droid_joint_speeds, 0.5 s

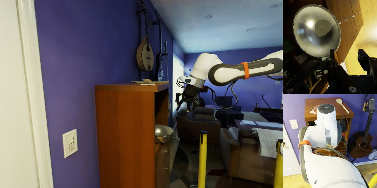R joints 55 -37 -48 -127 -30 123 -75, 533 -21 442, 39 7 -92, -92 -7 -40, 45. Camera 142 705 643, 70 -70 -12, -71 -70 -2

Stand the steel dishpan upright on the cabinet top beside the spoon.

[0.10, 0.22, -0.18, -0.06, 0.03, 0.28, -0.06, 0.49]
